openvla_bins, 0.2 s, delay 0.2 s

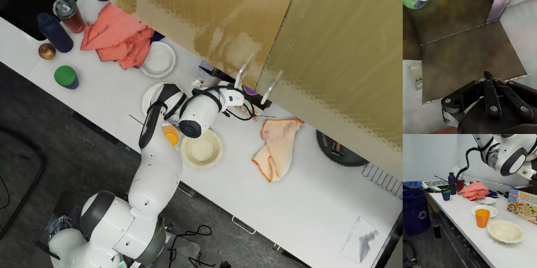R 131 -266 1229, 48 -74 48, -75 -62 -21, 0. Camera 1460, 0 -20 -98

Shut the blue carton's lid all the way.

143 108 129 129 128 129 0
